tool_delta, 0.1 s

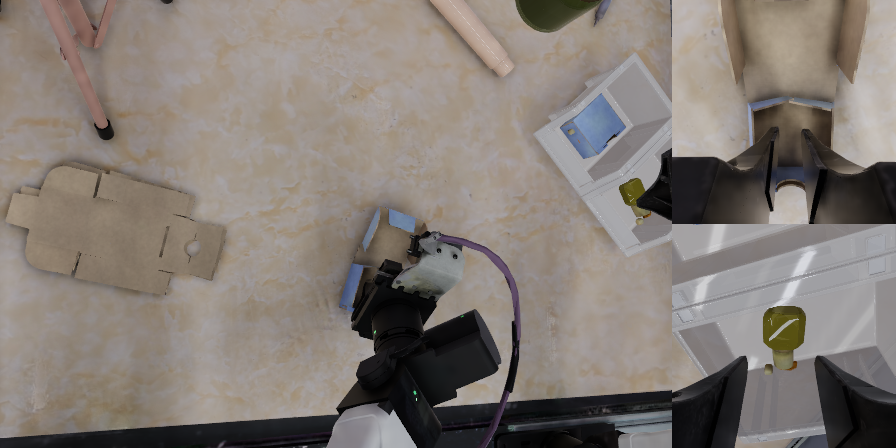R 655 643 93, -14 96 24, 90 3 43, 55. L 219 671 -45, 17 78 60, 95 2 -30, 21. Camera 703, 24 97 6, 97 -24 0

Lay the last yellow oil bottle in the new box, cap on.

R497501522500502498501 L498502507499501499499
